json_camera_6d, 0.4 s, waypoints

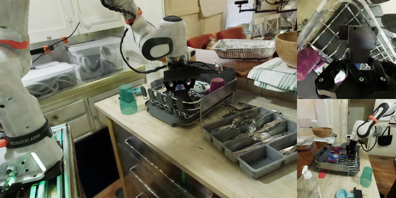R 147 -22 908, 18 74 65, -98 11 14, 46. Camera 486, -10 -90 -43
{"arm": {"position": [0.147, -0.022, 0.908], "rotation": [-0.035, 0.661, -0.750, -0.984, 0.110, 0.143], "gripper": 0.046}}

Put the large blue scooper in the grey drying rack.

{"arm": {"position": [0.153, -0.015, 0.916], "rotation": [-0.049, 0.638, -0.769, -0.986, 0.093, 0.140], "gripper": 0.006}}
